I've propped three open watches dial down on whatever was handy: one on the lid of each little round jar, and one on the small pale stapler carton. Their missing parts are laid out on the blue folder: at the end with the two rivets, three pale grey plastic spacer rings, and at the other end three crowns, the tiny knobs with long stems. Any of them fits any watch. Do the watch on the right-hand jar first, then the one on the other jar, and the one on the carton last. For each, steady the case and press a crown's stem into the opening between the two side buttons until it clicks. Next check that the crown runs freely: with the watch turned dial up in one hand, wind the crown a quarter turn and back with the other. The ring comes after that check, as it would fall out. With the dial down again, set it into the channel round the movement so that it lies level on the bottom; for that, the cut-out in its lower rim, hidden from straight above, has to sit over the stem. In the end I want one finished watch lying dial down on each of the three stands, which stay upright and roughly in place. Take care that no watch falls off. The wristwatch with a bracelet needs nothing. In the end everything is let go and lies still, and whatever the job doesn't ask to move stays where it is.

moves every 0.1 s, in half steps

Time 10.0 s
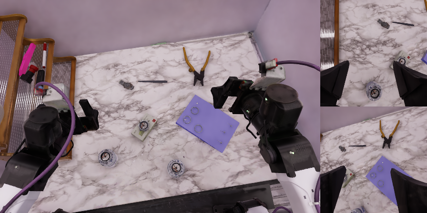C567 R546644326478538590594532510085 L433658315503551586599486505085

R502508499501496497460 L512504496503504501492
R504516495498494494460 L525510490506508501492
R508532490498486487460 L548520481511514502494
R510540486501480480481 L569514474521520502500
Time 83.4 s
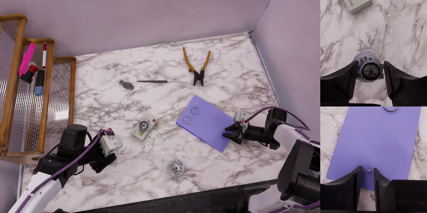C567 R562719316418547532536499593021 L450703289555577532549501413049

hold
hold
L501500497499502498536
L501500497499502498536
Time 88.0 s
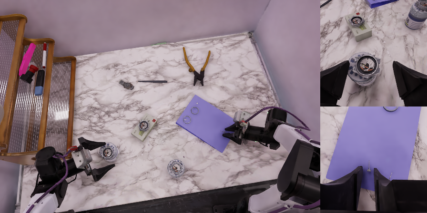C567 R562719316418547532536499593021 L449701289586521546547500412084

L506494515501508502500
L505496514501508502500
L504496509
L504496509
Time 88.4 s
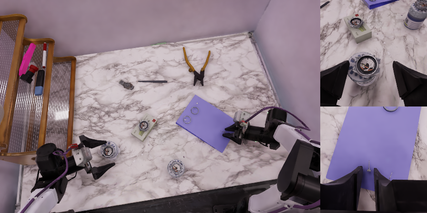C567 R562719316418547532536499593021 L449701290588520543544500410084

L503496508
L503494508
L502496506
L502496503
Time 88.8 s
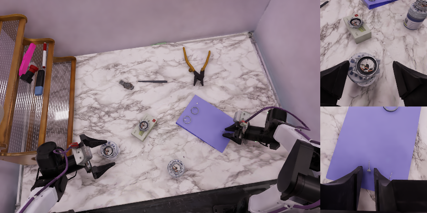C567 R562719316418547532536499593021 L449701290588521542544499410084

L501498504
L501498504
L499498506
L498498504
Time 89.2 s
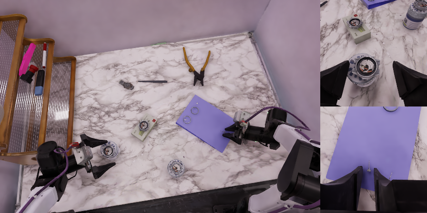C567 R562719316418547532536499593021 L450701290588521542543499410084

L498498504
L498498504
L498498504
L499498503
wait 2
L498496501
L498494501
L500488500
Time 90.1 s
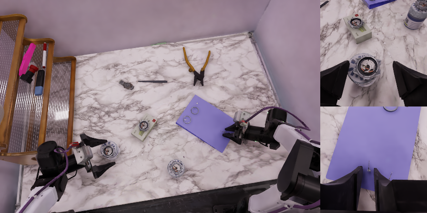C567 R562719316418547532536499593021 L449701291588521543544500410084

L500484500
L500480500
L501480497
L503486498496504501500
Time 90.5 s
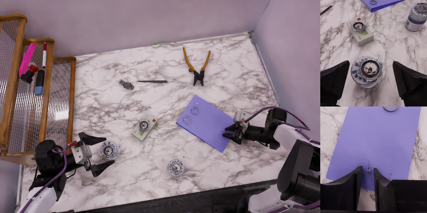C567 R562719316418547532536499593021 L449698292588521543544503410084

L503492498496506501500
L507500500494510499500
L509506499493512500500
L510510493492512498500
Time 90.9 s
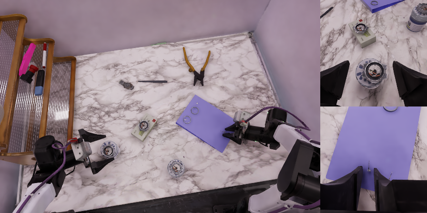C567 R562719316418547532536499593021 L449697294588522542542504409084

L510506490493512497500
L510502486495510496500
L510502483494510495500
L510500483494510495500
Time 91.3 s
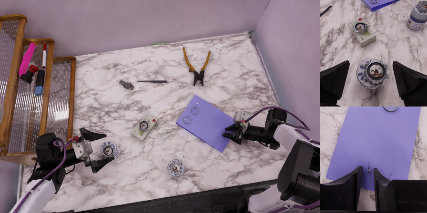C567 R562719316418547532536499593021 L449697295588523540541504409084

L510500483494508495500
L508500487495506493500
L506500491497504495500
L503500493
